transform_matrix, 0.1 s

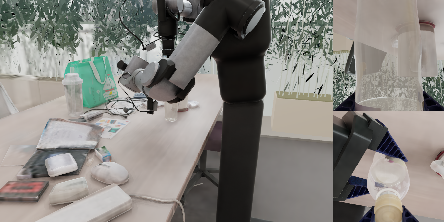R 268 -147 231, 0 0 -100, 23 -97 0, 29. L 265 -153 125, -29 -80 -53, 94 -34 -1, 62. Camera -87 1016 450, 29 -90 -31, -95 -31 0
right matrix: 0.973 0.229 -0.002 0.268 0.229 -0.973 0.003 -0.147 -0.002 -0.003 -1.000 0.231; gripper: 0.029
left matrix: 0.176 0.940 -0.292 0.265 0.501 -0.341 -0.795 -0.153 -0.847 -0.006 -0.532 0.125; gripper: 0.062

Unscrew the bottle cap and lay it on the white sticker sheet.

right matrix: 0.968 0.251 -0.005 0.267 0.251 -0.968 0.004 -0.146 -0.004 -0.005 -1.000 0.247; gripper: 0.000
left matrix: 0.177 0.940 -0.291 0.265 0.502 -0.340 -0.795 -0.153 -0.847 -0.006 -0.532 0.125; gripper: 0.021
